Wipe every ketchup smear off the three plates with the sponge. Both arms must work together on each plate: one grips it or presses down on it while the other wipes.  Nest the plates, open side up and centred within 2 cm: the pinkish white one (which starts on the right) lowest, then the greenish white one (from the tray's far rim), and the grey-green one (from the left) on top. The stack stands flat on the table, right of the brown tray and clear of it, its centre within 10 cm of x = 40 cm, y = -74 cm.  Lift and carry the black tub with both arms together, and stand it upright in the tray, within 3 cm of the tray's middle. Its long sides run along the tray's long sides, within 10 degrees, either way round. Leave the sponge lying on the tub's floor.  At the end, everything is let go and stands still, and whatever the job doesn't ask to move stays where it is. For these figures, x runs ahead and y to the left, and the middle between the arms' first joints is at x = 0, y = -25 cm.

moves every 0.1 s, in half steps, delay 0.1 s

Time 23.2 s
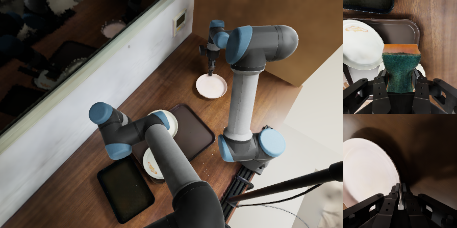C564 R555764446500591458500542591004 L457727335525595517435504576040

R500500500500500500518
R500500500500500500507
R500478510
R500458518
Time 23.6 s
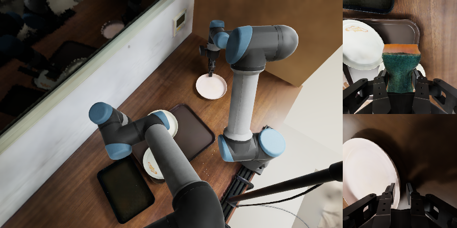C564 R555764446500591458500542591022 L457727335525595517435504576040

R494428515501504502500
R489414506501510502500
R468404470503520503500
R450406438504528505500
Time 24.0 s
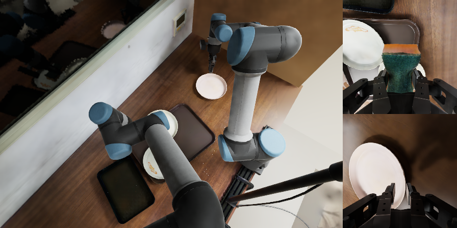C564 R553751446497591458504542590022 L457727335525595517435504576040

R426438400505532506500
R418470386505532506500
R410494377504530505500
R410494377505530503500
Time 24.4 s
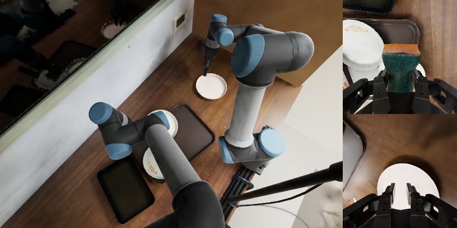C564 R539744427486591461521541589022 L457727335525595517435504576040

R409494375504530505500
R409494375504530505500
R410492377504530505500
R410494377504530505500
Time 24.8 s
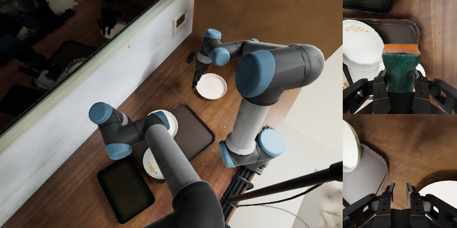C564 R523744404477591466537540584022 L457727335525595517435504576040

R412494376504530505500
R409496375504528505500
R415514389504528505500
R422536404504528505500
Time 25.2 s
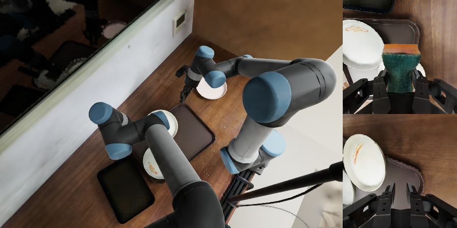C564 R507745382469591473551539577022 L457727335525595517435504576040

R446548440502524506500
R464548465503516503500
R484528490501508502500
R492512494
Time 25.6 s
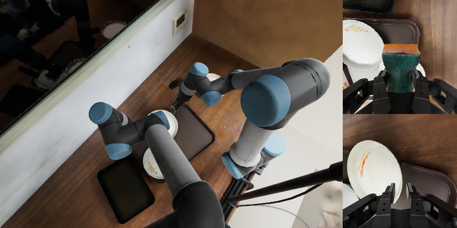C564 R499753374465591479559539571022 L457727335525595517435504576040

hold
hold
R495510497
R491522495
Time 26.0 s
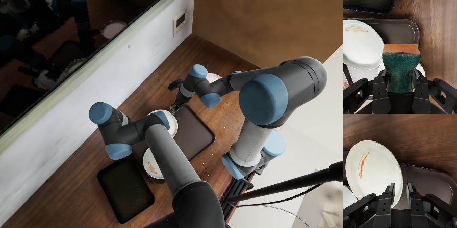C564 R499753374465591479559539571022 L457727335525595517435504576040

R489534493
R489534493
R489534493
R488530492
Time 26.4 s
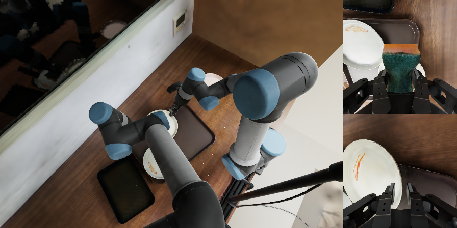C564 R497759373465591479559539571022 L457727335525595517435504576040

R493520495501500502492
R497510497501500502492
R499502498500500500486
R499500498500500500493
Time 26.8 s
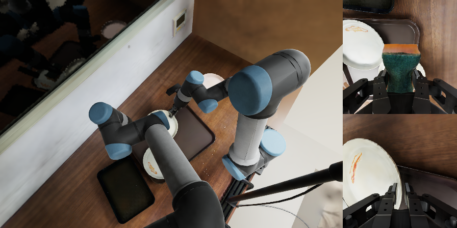C564 R496762372464591480559539571013 L457727335525595517435504576040

R499498498500500500487
R500496500500500500493
R498490501500500500494 L510500510500502500490
R500486503 L519500520500506500490
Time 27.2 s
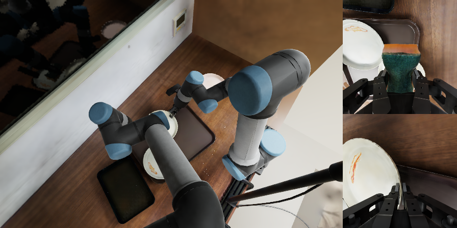C564 R496762372464591479559539571004 L457726335525595517436504576040

R501472504 L543504543502512499490
R502458506 L558506559502516499490
R507436515 L582508578502522499490
R510426522500498500496 L592508590502526499490
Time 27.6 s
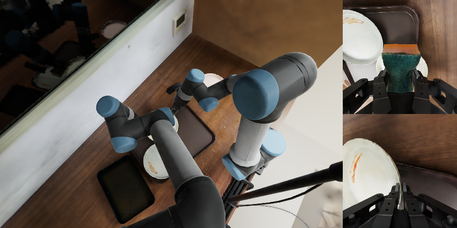C564 R497756372465591479559539571004 L466727344527595515443503582040

R528434550495496497496 L601510599503528497490
R543452568491494492496 L602510600503528497490
R553474581488494489496 L600512597503526497490
R550484578488494489496 L597512594502528499490
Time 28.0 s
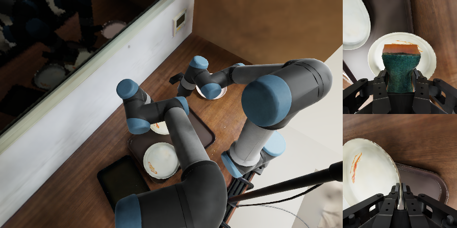C564 R504747382469591473558540571004 L484728362531594512457502590040

R536492561491496492496 L579520575500522497490
R525494544493496495496 L564528559500518497490
R511496520 L536546532499508498490
R506498511 L522554518
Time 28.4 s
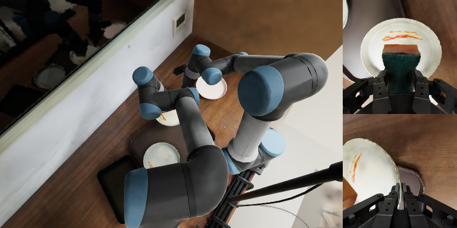C564 R509746390474591468558542570004 L495732374533594509468502595040

L508554506
L505550503
L504532499
L504518499
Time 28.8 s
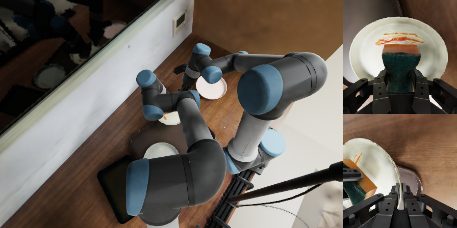C564 R510746390474591468558542570004 L496740374533594509468502595040

L504506499
L504504499
L504504499
L504502499
L503502500
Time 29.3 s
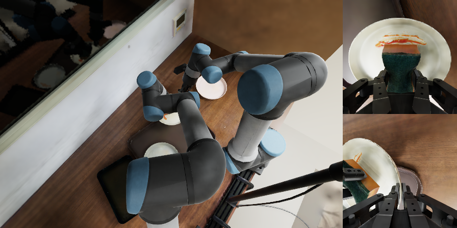C564 R510746390474591468558542570004 L496741374533594509468503595039

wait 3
L501502486503502500490
L503504472506502501490
L506506459508502501490
L506504459511500501490
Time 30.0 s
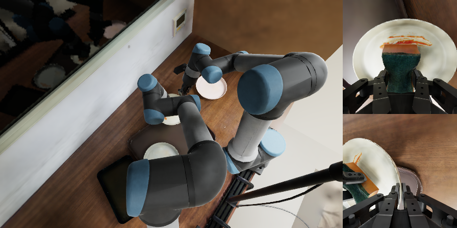C564 R510746391474591468558542570004 L497742370533594511469500595039

L503508472510500502490
L501512486508500501490
L483510511499500498490
L466506525491500495490
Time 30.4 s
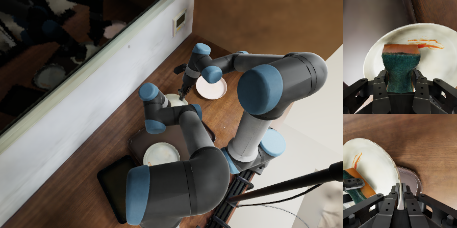C564 R510746391474591468558542570004 L497745367532593515469496595039

L462502549482500494490
L472502561478500492490
L491500562479500494490
L502498553485500494490
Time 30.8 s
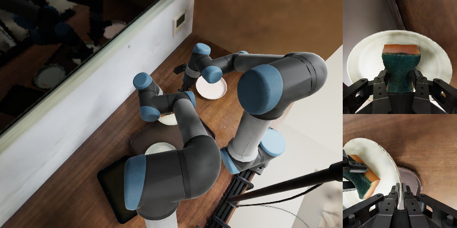C564 R510746391474591468558542570004 L492745377536593503470509595039

L501502507497498500490
L490502472507498502490
L499502439518500506490
L511498434521500506490
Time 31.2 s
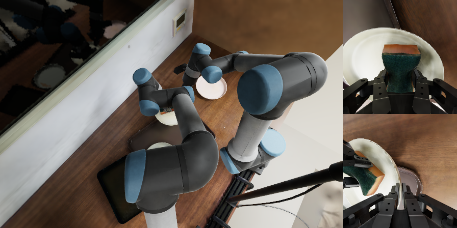C564 R510746391474591468558542570005 L492745375535593505469506595039

L529496443521500506490
L533494458517498505490
L508496494503500500490
L475498517492500496490
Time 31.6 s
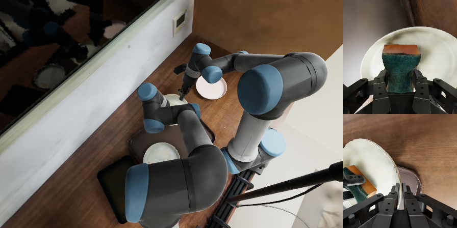C564 R510746391474591468558542570005 L497745366532593515469496595040

L464498550482500494490
L472498561479500494490
L492498563479500494490
L503498554485500494490
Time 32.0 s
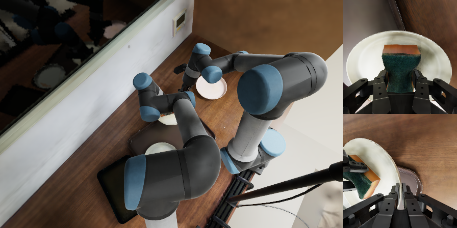C564 R510746391474591468558542570004 L492745377536593503469509595040

L507482528492500496490
L503464510
L512450480506500501490
L523444465514500504490
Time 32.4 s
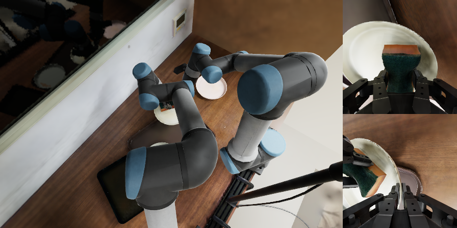C564 R510746391474591468558542570004 L493740379537593500469512594040

L528450462515500506490
L522458470511500504490
L511476486507500502490
L505486493
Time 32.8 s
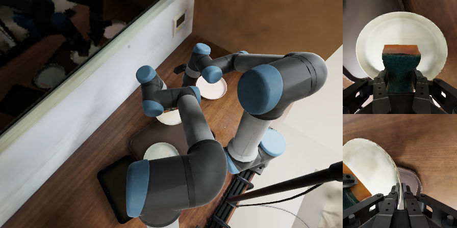C564 R510746391474591468558542570004 L498734373535593507469505595040

L501494502
L500494500
L500494500
L500494500
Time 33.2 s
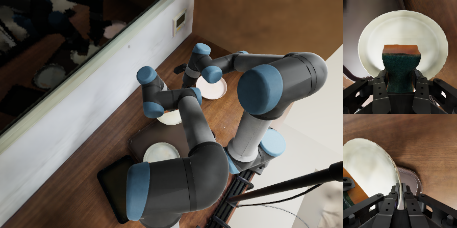C564 R510746391474591468558542570004 L498733373535594508469504595040

hold
hold
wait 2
R503500507500498500496 L490498490
R509500514500494500496 L480498482
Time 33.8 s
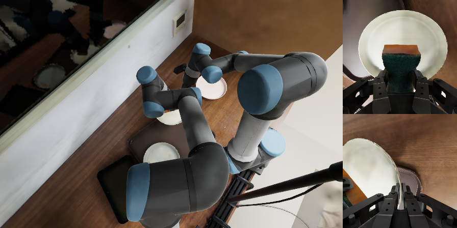C564 R510746391474591468558542570004 L498733373534594508469503595040

R520500530500482500496 L457494460
R530502543502472499496 L440492443
R541502560502462499496 L417488420
R547504565502460499496 L406486409
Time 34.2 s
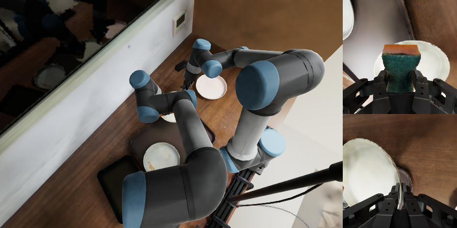C564 R514745398479591465546540579004 L488731364534594508469503595040

R551504572500456500496 L398484403
R551504572500456500496 L396484401
R551504572500456500496 L400486406
R551506569500456500496 L403486409
